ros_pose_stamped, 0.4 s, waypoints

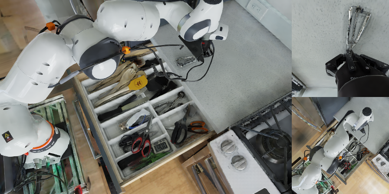R 809 118 24, 18 1 -98, -8 100 -1, 11. Camera 299 -345 783, 18 41 -89, 92 -39 1
pose: {position: {x: 0.8089, y: 0.1178, z: 0.0236}, orientation: {x: -0.041, y: 0.995, z: -0.001, w: 0.089}}
gripper: {position: 0.0111}

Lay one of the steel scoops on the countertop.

pose: {position: {x: 0.8089, y: 0.1189, z: 0.0234}, orientation: {x: -0.042, y: 0.995, z: 0.004, w: 0.087}}
gripper: {position: 0.0000}
